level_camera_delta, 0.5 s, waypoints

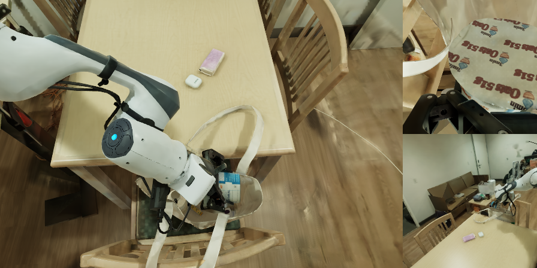R 77 646 180, 61 79 -2, 3 0 100, 76. Camera 740, 1 89 46, 100 -1 0

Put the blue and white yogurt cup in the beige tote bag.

R499501501500500500512
